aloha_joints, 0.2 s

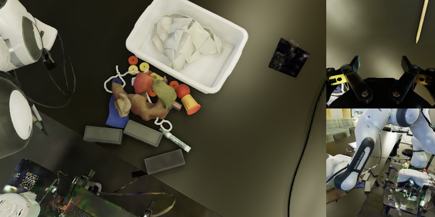R joints 39 48 3 -99 -8 152 82, 513 450 98, 9 4 -99, 57 82 9, 82. Camera 286 -114 1029, 25 14 -96, 48 -88 0
[0.678, 0.837, 0.045, -1.723, -0.138, 2.651, 1.431, 0.94]

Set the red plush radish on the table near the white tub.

[0.575, 0.717, 0.017, -1.938, -0.175, 2.755, 1.307, 0.94]
